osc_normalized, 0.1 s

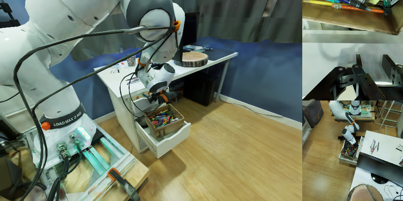R 513 41 -96, 10 50 -86, -98 22 2, 40. Camera -40 -475 431, 59 57 -57, 66 -75 -7

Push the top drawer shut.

[0.011, 0.038, -0.001, 0.008, 0.000, 0.000, 0.10]
